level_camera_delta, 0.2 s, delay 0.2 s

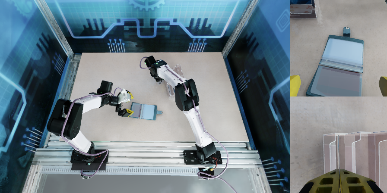R 129 901 676, 42 78 46, 85 -52 10, 0. L -88 864 439, 86 51 4, 6 -1 -100, 93. Camera 953, -1 87 50, 100 1 0

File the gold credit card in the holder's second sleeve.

R500504499499500499499 L500500500500500500501
